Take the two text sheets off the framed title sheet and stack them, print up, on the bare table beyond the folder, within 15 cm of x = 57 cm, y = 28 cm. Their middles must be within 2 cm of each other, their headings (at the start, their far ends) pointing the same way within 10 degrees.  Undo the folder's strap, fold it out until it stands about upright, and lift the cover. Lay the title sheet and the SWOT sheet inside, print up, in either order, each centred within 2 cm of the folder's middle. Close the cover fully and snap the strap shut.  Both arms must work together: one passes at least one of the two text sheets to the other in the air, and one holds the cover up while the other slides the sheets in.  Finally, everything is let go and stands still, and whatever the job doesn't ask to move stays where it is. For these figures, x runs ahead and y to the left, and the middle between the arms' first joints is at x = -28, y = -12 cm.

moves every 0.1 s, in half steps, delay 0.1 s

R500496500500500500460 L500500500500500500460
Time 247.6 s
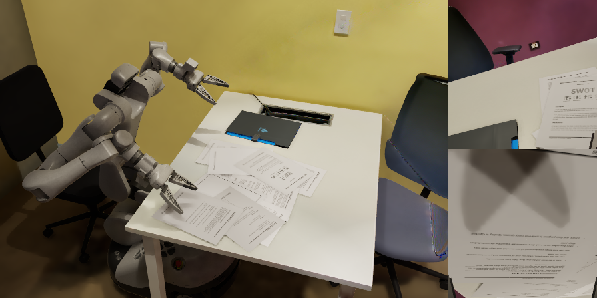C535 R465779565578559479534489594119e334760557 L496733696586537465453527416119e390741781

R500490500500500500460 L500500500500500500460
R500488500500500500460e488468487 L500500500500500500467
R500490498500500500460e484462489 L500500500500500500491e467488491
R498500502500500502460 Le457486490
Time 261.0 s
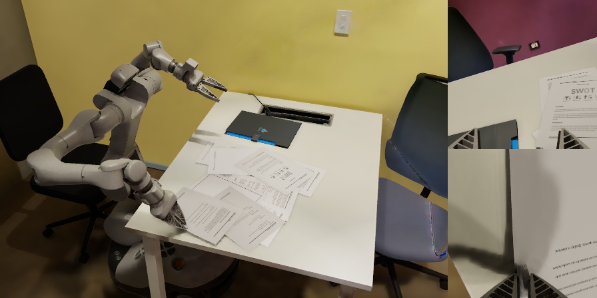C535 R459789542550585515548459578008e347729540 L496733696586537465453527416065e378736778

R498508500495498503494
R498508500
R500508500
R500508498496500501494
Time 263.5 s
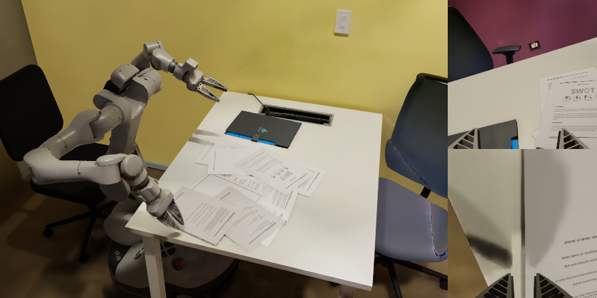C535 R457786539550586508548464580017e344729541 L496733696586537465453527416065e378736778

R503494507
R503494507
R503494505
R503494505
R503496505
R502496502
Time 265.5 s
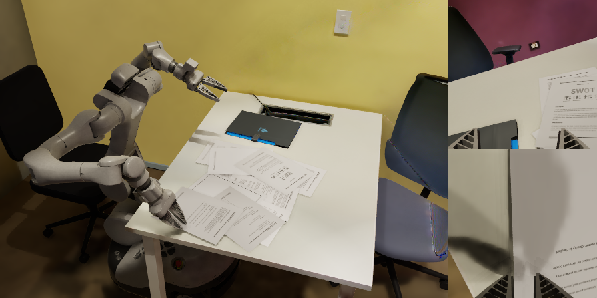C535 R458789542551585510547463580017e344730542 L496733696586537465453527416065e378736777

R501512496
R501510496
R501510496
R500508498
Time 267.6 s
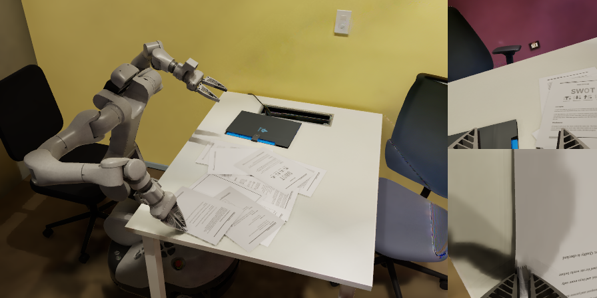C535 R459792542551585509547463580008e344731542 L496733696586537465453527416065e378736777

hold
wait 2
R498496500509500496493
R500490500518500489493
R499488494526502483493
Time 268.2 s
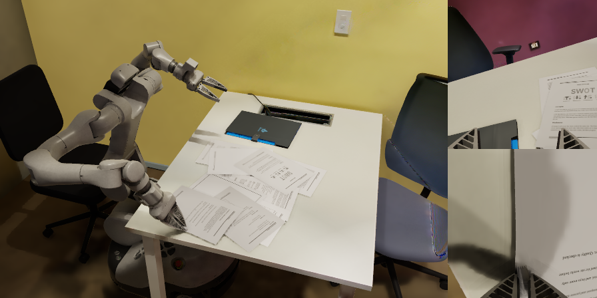C535 R459792543553584513546458578008e343731542 L496733696586537465453527416065e378736777

R500488492531502480493
R500486490533502478494
R502484492533500478494
R504474493517502487493
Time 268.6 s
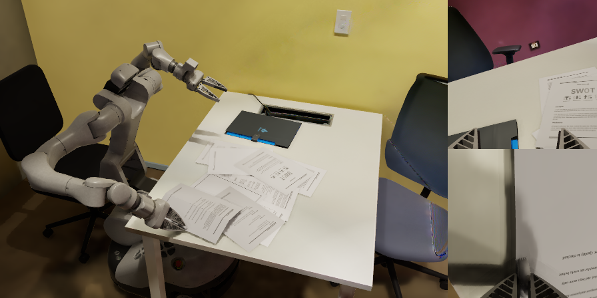C535 R458791543564571531539436566008e340735544 L496733696586537465453527416065e378736777

R505464493503506494493e489484502
R504464501e485476503
R495480505502504502494
R497476504502506502493
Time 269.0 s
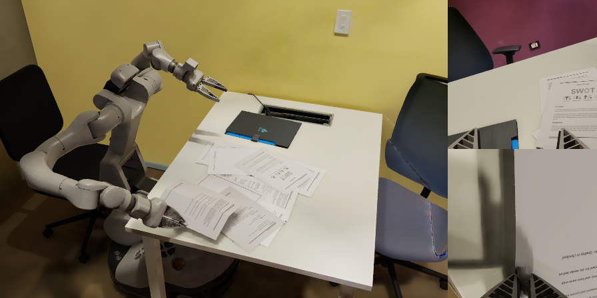C535 R459784541567567532538432562008e339734544 L496733696586537465453527416065e378736777

R501482504
R502482502500504500494
R502472502
R502470502502504498493
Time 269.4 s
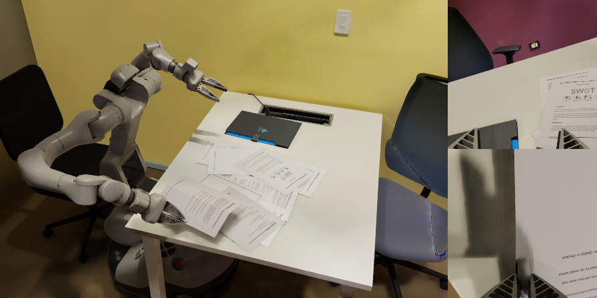C535 R459780542568567530540432561008e337732545 L496733696586537465453527416065e378736777

R500470502502506498493
R500470500
R500480502
R502492502
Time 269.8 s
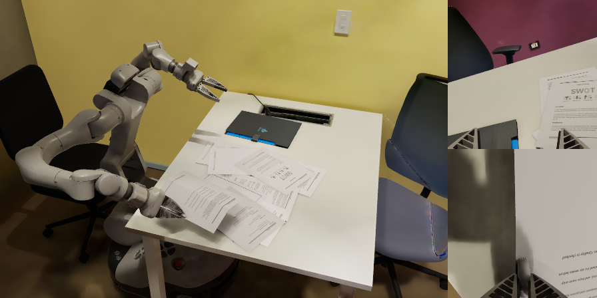C535 R459774541569566528541431560008e336730545 L496733696586537465453527416066e378736777

R502496502
R502494502
R504494503
R504496503
R502498500
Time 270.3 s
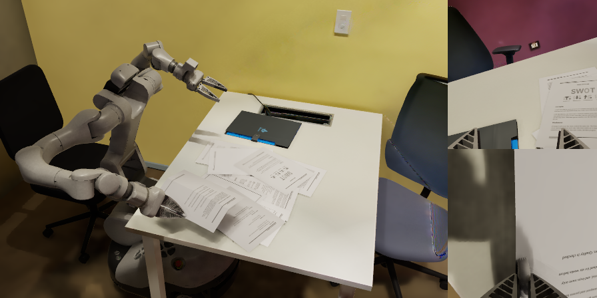C535 R458774542569566528542431560008e336730545 L496733696586537465453527416066e378736777

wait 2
R506496499500502500494e498500502
R522494494498506498494e502506500
R539492489497510495494e504516499
R558484485498514491494e511524498
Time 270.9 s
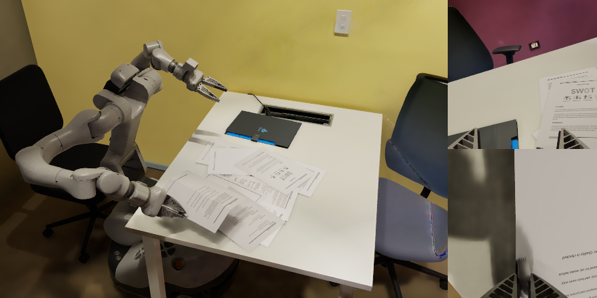C535 R461773541570566526543431558008e336731545 L496733696586537465453527416066e378736777

R575474482498518487494e517528495
R583466480498522487494e522532494
R585458482500524488494e528532491
R585452484502524488494e534532490
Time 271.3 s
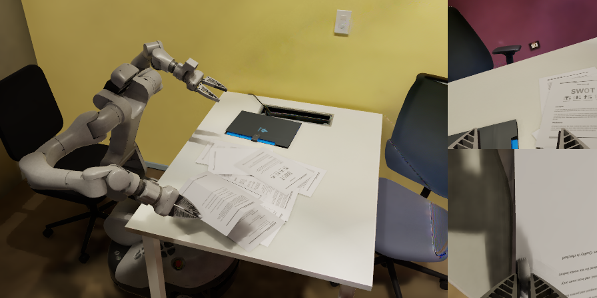C535 R475770537577562515547429552008e339736544 L496733696586537465453527416066e378736777

R580452489504526491494e539530487
R575450494505526493494e541528488
R563452502507526495494e545524487
R551454508509524498494e543520486
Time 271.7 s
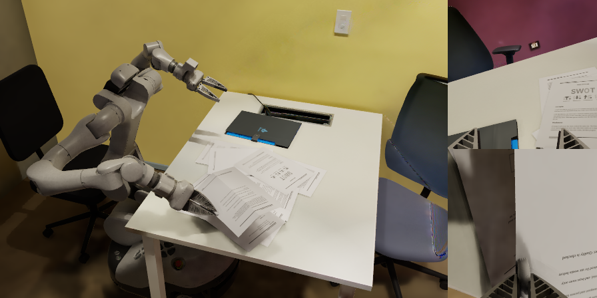C535 R490765535580559503554425539008e346742542 L496733696586537465453527416066e378736777

R540460514510522500494e543514486
R531466516510520500494e541510488
R521470518508516502494e537506489
R513476519507514504494e533502490
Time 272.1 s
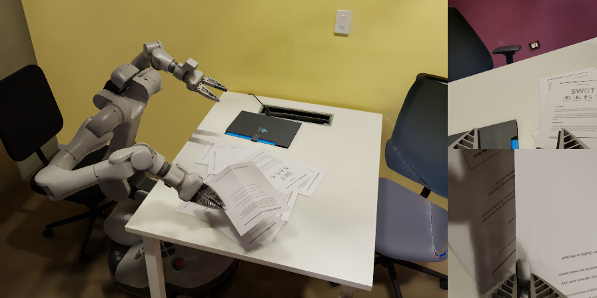C535 R496761538579562495561424524008e354745540 L496733696586537465453527416066e378736777

R509482516507512504494e528500491
R506486513506508501493e520500494
R502488509e511500496
R501494504e504500499
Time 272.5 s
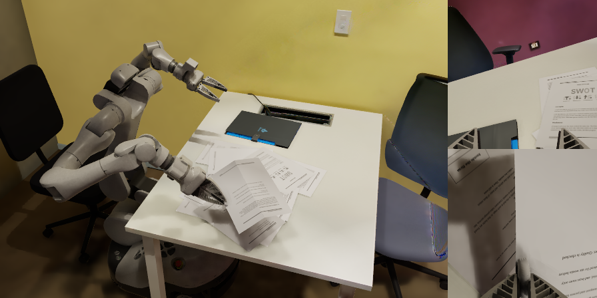C535 R497759541577564493564425516008e359746539 L496733696586537465453527416066e378736778

hold
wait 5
L500498500e500502500
L502496498e502504500
L507492497496502497500e506508501
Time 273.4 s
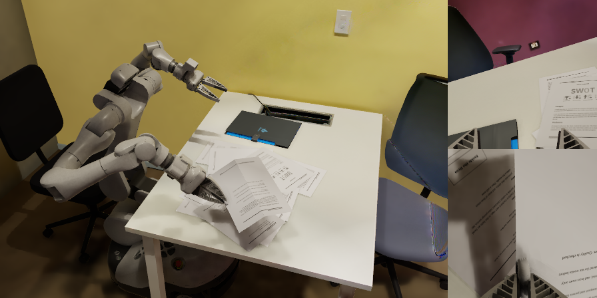C535 R497759541577564493564425515008e359746538 L496733696586537465453528416066e378736778

L512488492494504497500e508516500
L516484493495502495500e514516503
L518480489493504493500e518518503
L523474488492506490500e520524502
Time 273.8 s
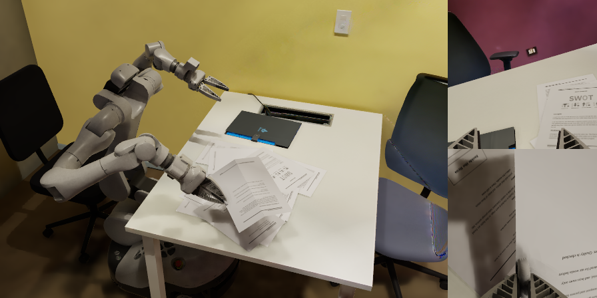C535 R497759541577564493564425515008e359746538 L498731694586534462452526416066e380738778

L523472484492506490500e522524502
L526468483490506490500e527522505
L527466479490508490500e532526504
L527460477490510488500e536528505
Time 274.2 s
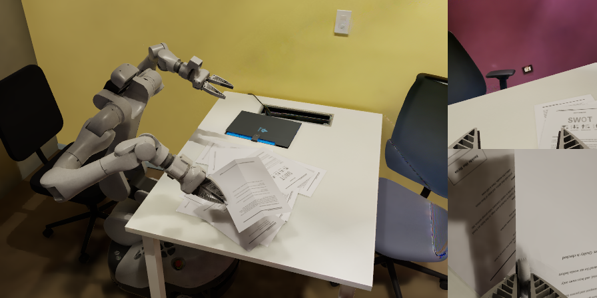C535 R497759541577564493564425515008e359746538 L504727691586526456450524417066e385743779

L527458475489510486500e538532503
L528456471489510486500e543534500
L529454469489512484500e547532501
L527450465491512482500e551532500
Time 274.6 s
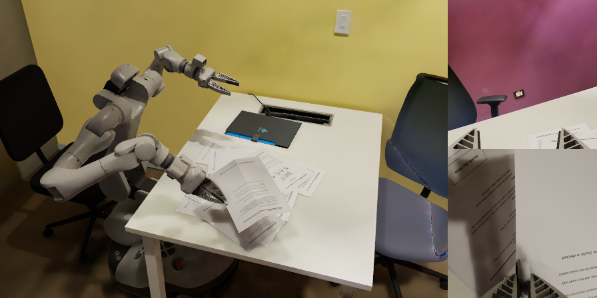C535 R497759541577564493564425515008e359746538 L510720686584516448446523419066e393748779

L525448464491512482500e555530499
L524448460491514482500e560530497
L521448455494516480500e560532494
L518446451494516478500e565530492
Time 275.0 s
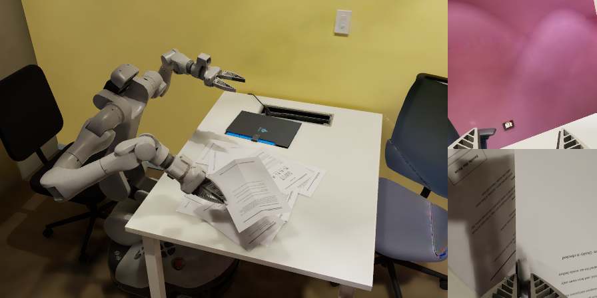C535 R497759541577564493564425515008e359746538 L515711678580503440441525423066e404755779

L512446447496516479500e567528491
L509448443498516477500e570524487
L506448438499518475500e572522486
L499450435501518476500e573520482
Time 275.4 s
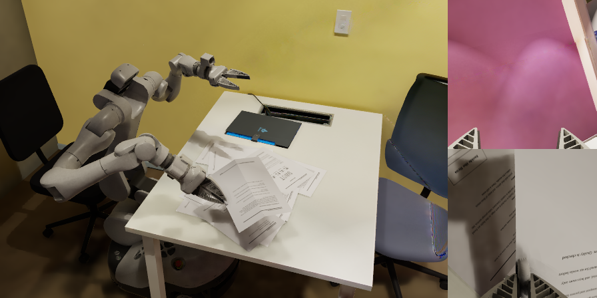C535 R497759541577564493564425515008e359746538 L518703666572491431437533430066e418760777

L493454431503518476500e575516480
L488456426505518474500e576512478
L483460423507518473500e576508476
L477466420510516471500e574506474
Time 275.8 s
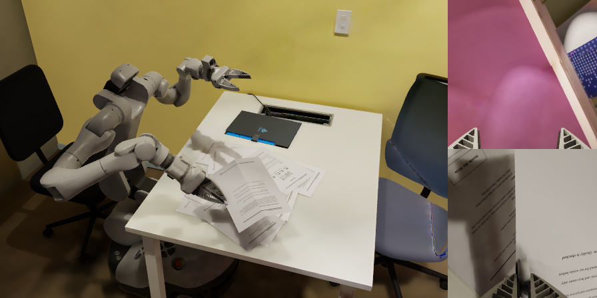C535 R497759541577564493564425515008e359746538 L517696651560483422435546440066e433763773

L471472419510516469500e573502472
L465476418512516470500e571498469
L461486417516516471500e573492470
L461492417518516469500e574488468
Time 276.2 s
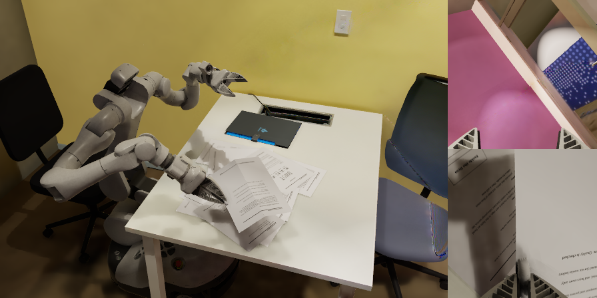C535 R497759541577564493564425515008e359746538 L511694633546480414439564453066e447764767

L459498419518514469500e570484467
L457506420521512467500e566482466
L456514422521512467500e562478465
L457520426523510468500e558476466
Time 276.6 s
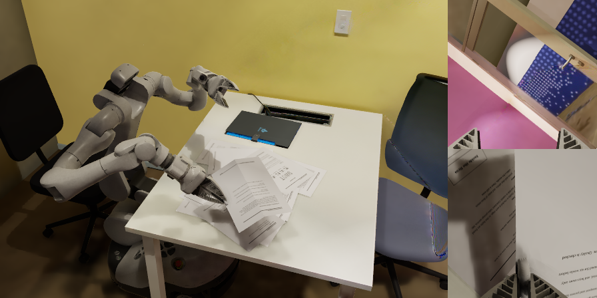C535 R497759541577564493564425515008e359746538 L503697616533485407451582470066e461761760

L461530431525508466500e555474468
L461534437525508466500e551472469
L466540442525508468500e545472470
L471544449525504466500e542472472
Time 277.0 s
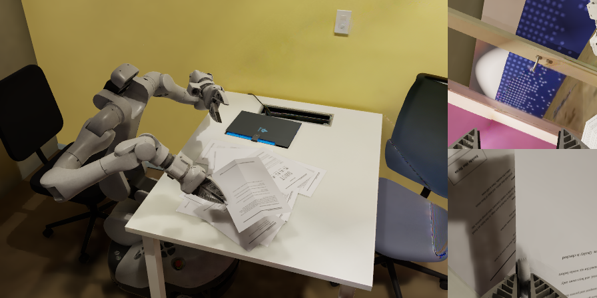C535 R497759541577564493564425515008e359746538 L495705601525496403470595489066e472756753

L476548455525502466500e540470471
L479548459525504468500e536470474
L486550467525502468500e531470476
L495552473523500468500e529470477
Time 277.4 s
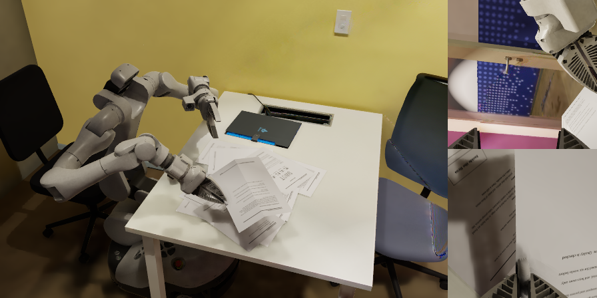C535 R497759541577564493564425515008e359746538 L490717592523509403492599507066e480751747

L498550479522498470500e527470479
L503550484522498472500e525470478
L506542489520498471500e522472482
L512542492520496473500e520472482
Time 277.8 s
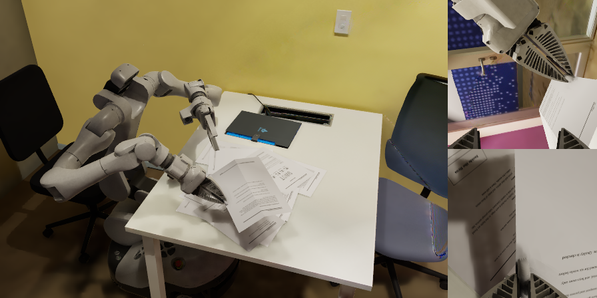C535 R497759541577564493564425515008e359746538 L489729588526520406512596523066e485745742

L515538495519496475500e518474483
L516532499517496477500e515476487
L516530501514496478500e513478488
L518526503512496480500e510480490
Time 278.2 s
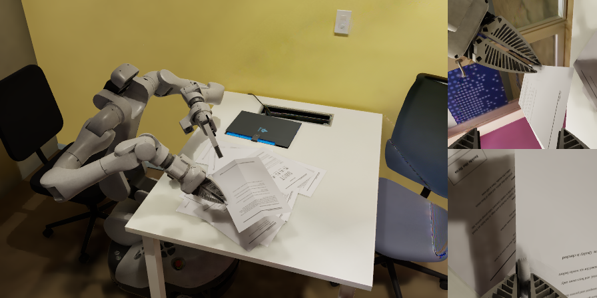C535 R497759541577564493564425515008e359746538 L491737587533527409527589536066e489741739

L518522503512496482500e510482492
L517520505511496484500e508484491
L515514505509496487500e507486493
L511512504506496491500e505490495
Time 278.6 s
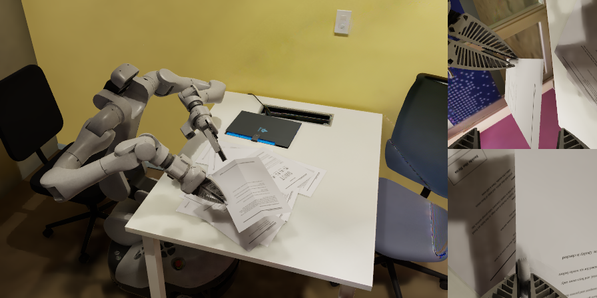C535 R497759541577564493564425515008e359746538 L494742587538530412536582544066e490738738

L509506504504498493500e503492496
L508502502e502496500
L506502501e500498498
hold
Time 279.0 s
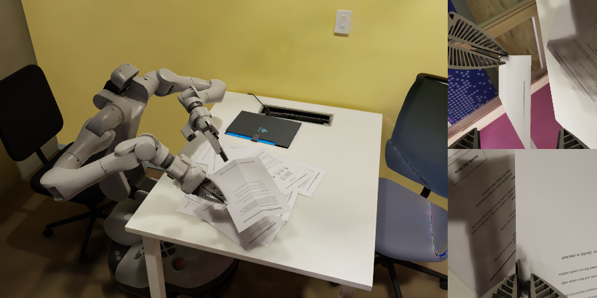C535 R497759541577564493564425515008e359746538 L495743588540530414539580546066e491737737

hold
hold
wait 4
L504502491500500500488
L508506481500500500488
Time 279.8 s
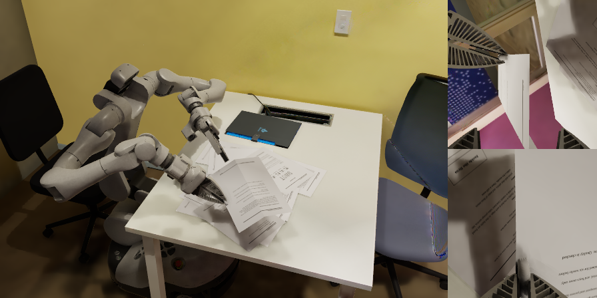C535 R497759541577564493564425515008e359746538 L496744588540530414539580546062e491737737

L508504479500500500495
L508504481
L506504481
L505502483e509488483
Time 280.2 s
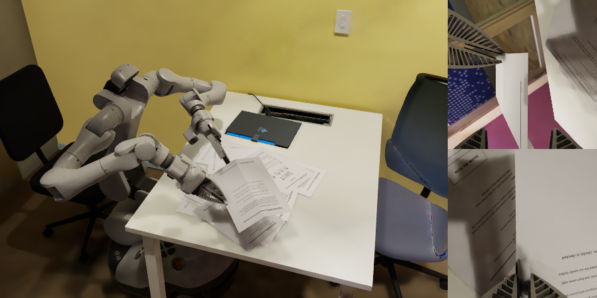C535 R497759541577564493564425515008e359746538 L498745584541530414539580546053e492738734

L503500486e509484487
L508496491
L506500489
L504502489
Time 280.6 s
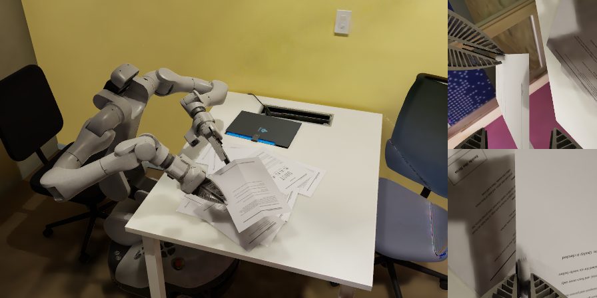C535 R497759541577564493564425515008e359746538 L499746582541530414539579546053e493736732

L502502490
L504500491
L504500493e505486493
L502500492e505484493
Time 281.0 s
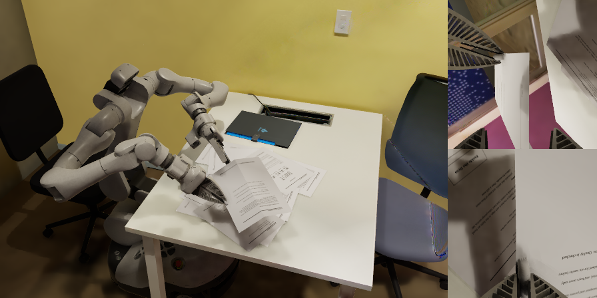C535 R497759541577564493564425515008e359746538 L499747580540530414539580546053e494736730

L505496495
L503500494
L503502494
L504502493
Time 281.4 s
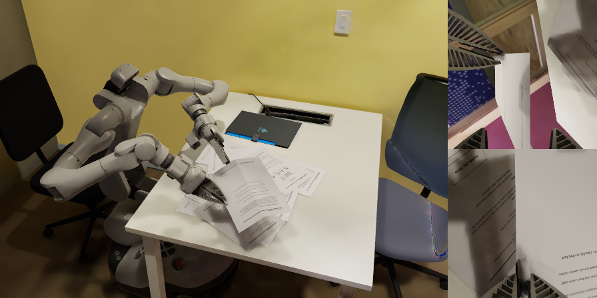C535 R497759541577564493564425515008e359746538 L500747579541530414539579546053e494735729

L502502492
L499502494
L499502494e505488493
L501502494e505486493
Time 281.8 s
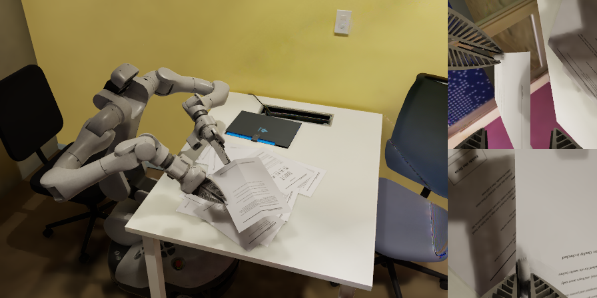C535 R497759541577564493564425515008e359746538 L501748577541530414539579546053e495735728

L505496495
L505500495
L501502496
L498502498500500502460
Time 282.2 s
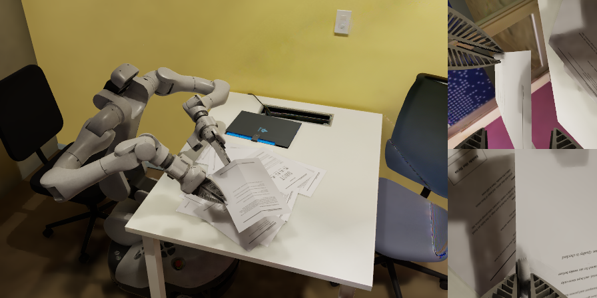C535 R497759541577564493564425515008e359746538 L501747576541530414540579546053e495733727

L498502500500500502460
L498502500500500502467
L500502500500500502490
L500502500500500502491
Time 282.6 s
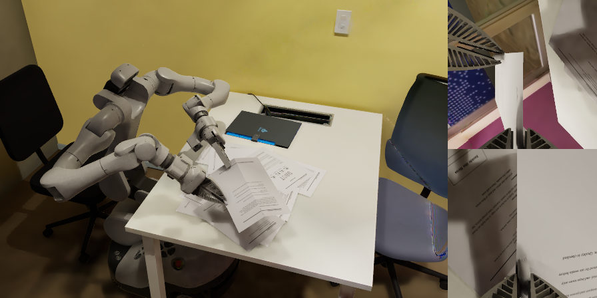C535 R497759541577564493564425515008e359746538 L501747576541530414540579546010e495733727

L500502500502500502491
L500500500502500500491
hold
hold
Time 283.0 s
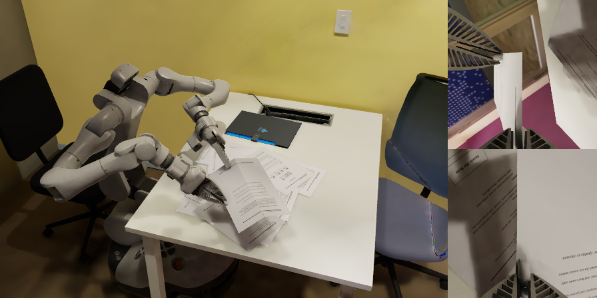C535 R497759541576564493564425515008e359746538 L501748576540531414539580546009e495733727

hold
hold
R500500500500502502520
R500500500500502502520
R500502500500500500515
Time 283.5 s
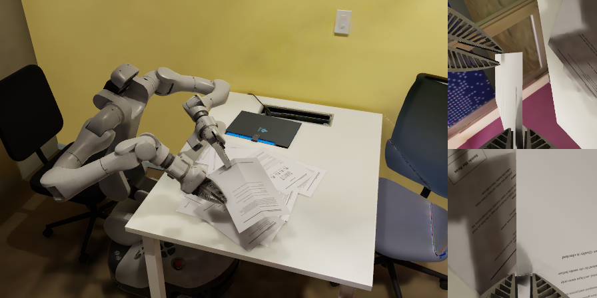C535 R497759541576564492564425515017e359745538 L501747576540531414539579547009e495733727

hold
hold
hold
hold
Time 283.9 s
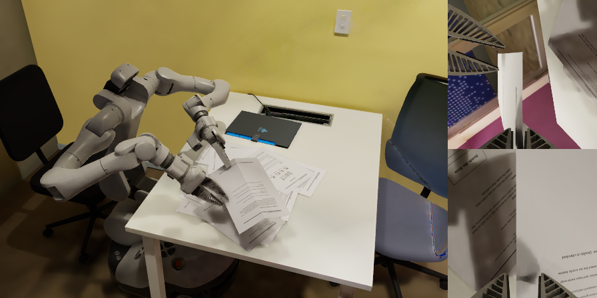C535 R497759541576564492564425515025e359746538 L501747576540531414539579547009e495733727

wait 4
L512502502498498502491e497506504
L546504513495490507491e491518517
L598512531491480513491e483530535
L648522558489472514491e471540553
L682544589488464518491e460546570
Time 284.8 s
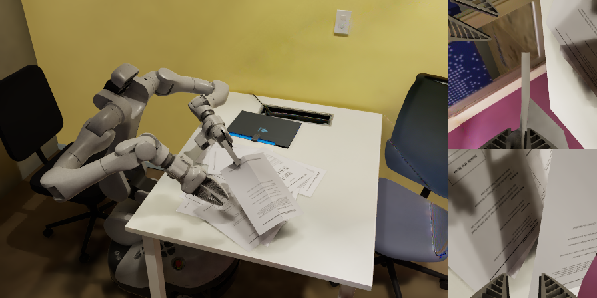C535 R498759541577564492564425515026e359746538 L515746580547528416531584545009e493737732

L704568626490458520491e448546577
L714586666492454519491e439538584
L713598703495450515491e432528586
L695604732498450512491e428514584
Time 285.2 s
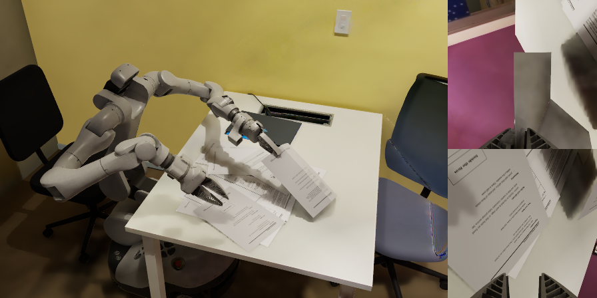C535 R497759541576564492564425515026e359746538 L557753608567526431509590542009e483744747

L671594750500452508491e427500579
L642582752503456505491e431488570
L612562736506462501491e437478559
L583544710507470497491e448474547
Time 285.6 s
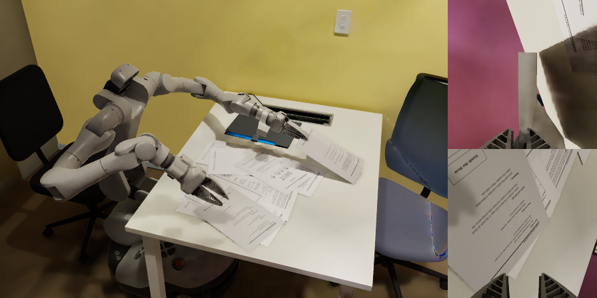C535 R497759541576564492564425515026e359746538 L592764657586526456493591540009e469743762

L558526672507476495491e458472537
L536522625506484499491e471476523
L520512573504490499491e483486513
L506512530e493494505
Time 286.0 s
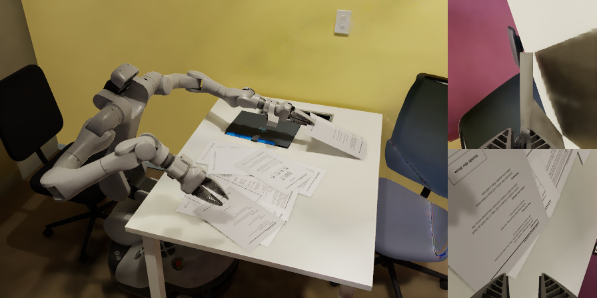C535 R497759541576564492564425515026e359746538 L604766688592525470489590541009e462738769

L500508510
L501502506
L501502504
hold
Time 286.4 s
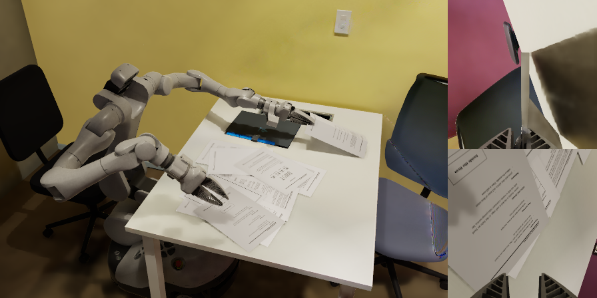C535 R497759541576564492564425515026e359746538 L604767690592525471489590542009e461738769

hold
L502512502498500502491
L500526500495500503491
L498528498495500503491
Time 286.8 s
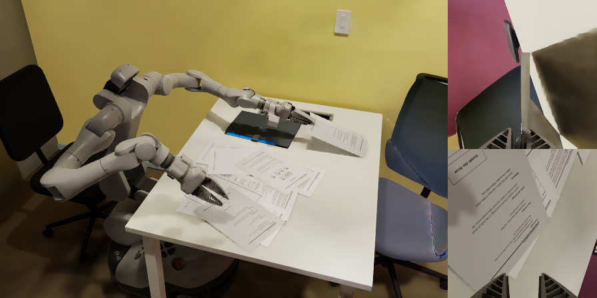C535 R497759541576564492564425515026e359746538 L604768690592525471489591541009e461738769

L494528489493500505491e495540495
L492526480491500504491e496546491
L489528475491500504491
L489524475491500504491
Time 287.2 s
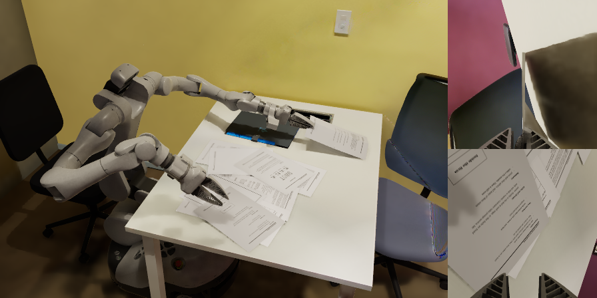C535 R497759541576564492564425515026e359746538 L603773688592525470486592536009e461744768

L493514482
L493514484495500505491
L493516482495500507491
L492520480494500509491
